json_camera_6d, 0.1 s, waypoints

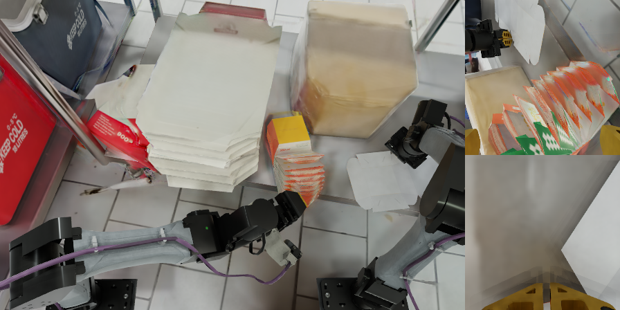R 492 -10 957, 24 12 96, 65 72 -25, 0. L 127 127 731, 75 -13 65, -48 57 66, 73. Camera 875, 0 -43 -90
{"right": {"position": [0.492, -0.010, 0.957], "rotation": [0.726, -0.682, -0.091, 0.646, 0.721, -0.250], "gripper": 0.000}, "left": {"position": [0.127, 0.127, 0.731], "rotation": [0.459, 0.810, -0.365, -0.484, 0.572, 0.662], "gripper": 0.073}}

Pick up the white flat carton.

{"right": {"position": [0.483, 0.004, 0.954], "rotation": [0.728, -0.685, -0.025, 0.656, 0.706, -0.267], "gripper": 0.000}, "left": {"position": [0.127, 0.127, 0.730], "rotation": [0.469, 0.803, -0.368, -0.482, 0.581, 0.655], "gripper": 0.072}}
